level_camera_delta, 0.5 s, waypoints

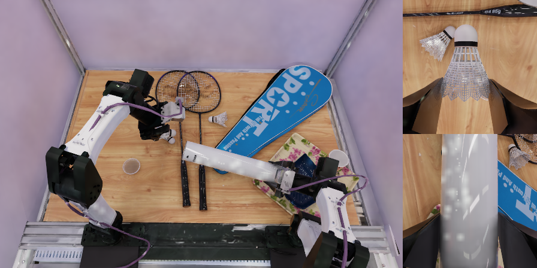R 239 879 355, -84 32 45, 26 -50 83, 64. L -146 800 477, 45 89 9, 7 7 -100, 52. Camera 982, 0 86 50, 100 -1 0

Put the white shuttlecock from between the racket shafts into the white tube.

R500500500500500500479 L504489463507529492490
